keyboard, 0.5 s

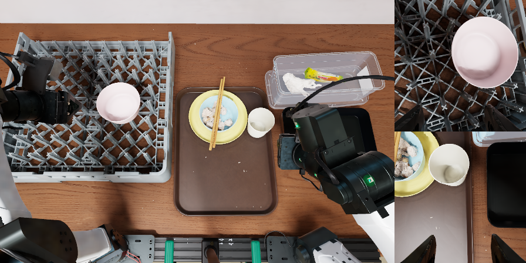R 210 579 173, -3 87 49, 100 3 0, 44. L -302 556 263, 28 86 42, 95 -20 -23, 50. Camera 793, 0 94 33, 100 0 0

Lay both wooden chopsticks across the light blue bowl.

-
